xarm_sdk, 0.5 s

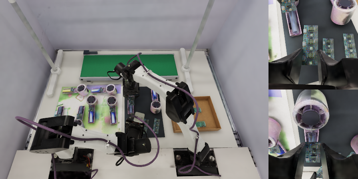R 305 21 79, 17 -1 -99, 6 -100 2, 27. L 155 -9 75, 91 -19 -38, -21 -98 0, 28. Camera -113 9 851, 52 0 -86, 2 -100 2
right.set_servo_cartesian([304.9, 20.9, 78.8, 179.0, -9.9, 3.4])
right.set_gripper_position(269)
left.set_servo_cartesian([155.0, -9.1, 74.9, 179.7, -67.9, -11.6])
left.set_gripper_position(273)

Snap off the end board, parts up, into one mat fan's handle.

right.set_servo_cartesian([304.8, 20.8, 78.8, 179.0, -9.9, 3.4])
right.set_gripper_position(0)
left.set_servo_cartesian([137.8, 9.4, 41.4, 181.3, -64.7, -13.0])
left.set_gripper_position(0)
